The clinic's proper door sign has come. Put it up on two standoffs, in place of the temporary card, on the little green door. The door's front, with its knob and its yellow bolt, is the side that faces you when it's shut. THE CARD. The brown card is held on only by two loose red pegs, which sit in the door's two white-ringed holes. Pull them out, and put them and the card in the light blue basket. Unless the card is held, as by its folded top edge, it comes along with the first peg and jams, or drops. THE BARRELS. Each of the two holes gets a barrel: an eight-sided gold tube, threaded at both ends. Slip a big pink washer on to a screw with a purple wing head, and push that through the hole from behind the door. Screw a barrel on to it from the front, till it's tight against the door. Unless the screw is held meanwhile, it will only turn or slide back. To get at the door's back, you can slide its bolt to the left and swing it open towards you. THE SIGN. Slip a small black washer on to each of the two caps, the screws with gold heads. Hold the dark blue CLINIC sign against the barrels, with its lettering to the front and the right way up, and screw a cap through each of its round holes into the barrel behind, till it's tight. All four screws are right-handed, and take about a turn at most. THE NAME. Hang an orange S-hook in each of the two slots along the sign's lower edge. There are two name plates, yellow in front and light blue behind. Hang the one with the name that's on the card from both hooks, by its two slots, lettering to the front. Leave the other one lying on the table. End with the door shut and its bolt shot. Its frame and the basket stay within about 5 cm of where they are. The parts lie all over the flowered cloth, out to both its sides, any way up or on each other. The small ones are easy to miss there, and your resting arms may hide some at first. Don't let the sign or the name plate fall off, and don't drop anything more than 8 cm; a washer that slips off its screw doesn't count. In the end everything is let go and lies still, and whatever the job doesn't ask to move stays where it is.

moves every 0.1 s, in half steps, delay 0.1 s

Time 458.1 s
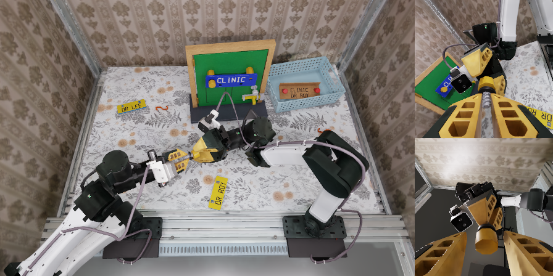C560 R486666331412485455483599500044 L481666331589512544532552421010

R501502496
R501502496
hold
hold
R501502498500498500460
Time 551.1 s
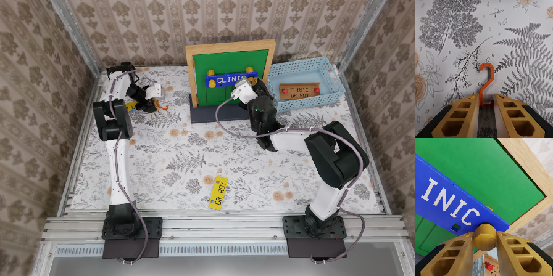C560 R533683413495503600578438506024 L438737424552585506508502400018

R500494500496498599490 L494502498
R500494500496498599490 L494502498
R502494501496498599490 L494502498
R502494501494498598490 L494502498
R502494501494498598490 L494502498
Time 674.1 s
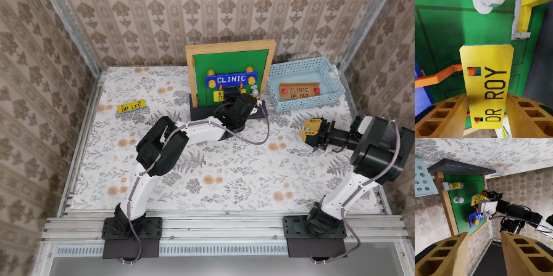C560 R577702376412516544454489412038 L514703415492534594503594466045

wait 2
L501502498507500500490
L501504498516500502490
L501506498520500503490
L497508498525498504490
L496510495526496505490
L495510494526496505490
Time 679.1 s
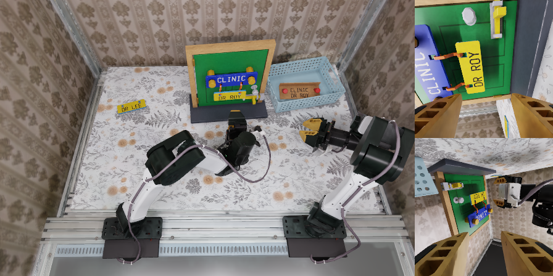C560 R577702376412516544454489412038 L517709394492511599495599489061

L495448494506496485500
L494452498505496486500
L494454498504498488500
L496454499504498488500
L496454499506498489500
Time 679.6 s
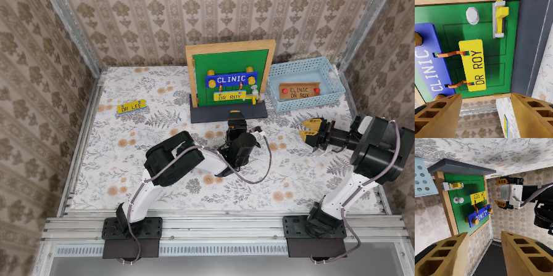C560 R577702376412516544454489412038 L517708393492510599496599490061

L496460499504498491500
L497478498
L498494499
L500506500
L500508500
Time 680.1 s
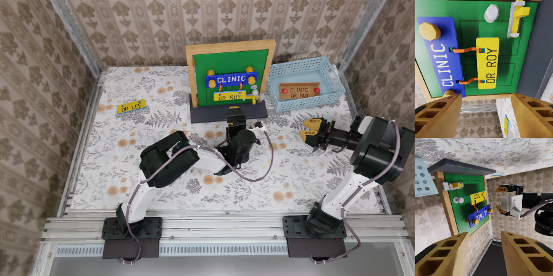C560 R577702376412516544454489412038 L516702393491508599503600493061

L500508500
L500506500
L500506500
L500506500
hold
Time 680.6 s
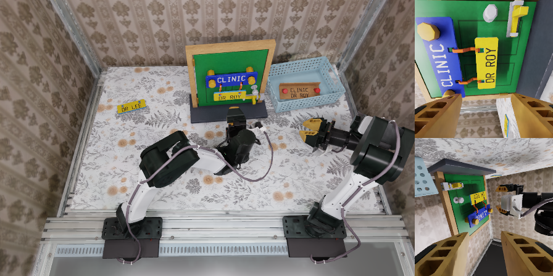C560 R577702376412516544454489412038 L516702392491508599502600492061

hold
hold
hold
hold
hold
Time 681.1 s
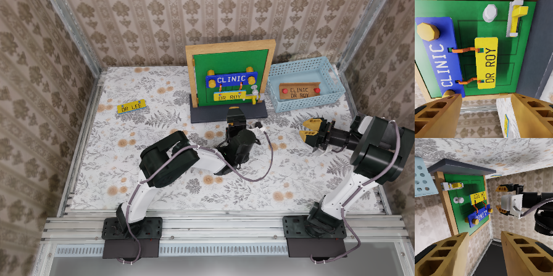C560 R577702376412516544454489412038 L516702392491508599502600492061

hold
hold
hold
hold
hold
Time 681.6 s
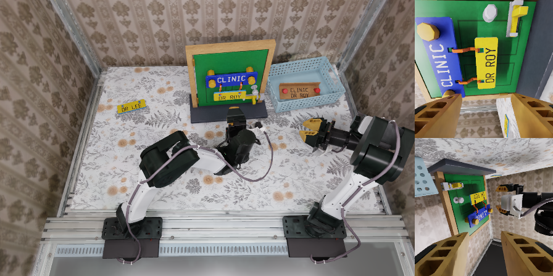C560 R577702376412516544454489412038 L516702392491508599502600492061

hold
hold
hold
hold
hold
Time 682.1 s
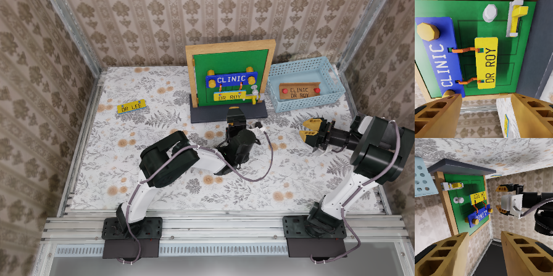C560 R577702376412516544454489412038 L516702392491508599502600492061

done
